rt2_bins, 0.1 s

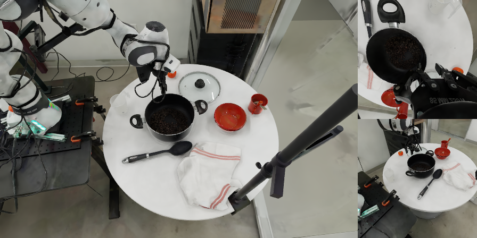R 544 62 155, 0 0 -100, -10 100 0, 50. Camera 500 -614 939, 10 52 -85, 98 -18 0

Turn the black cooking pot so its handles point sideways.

0 128 128 126 128 128 127 110
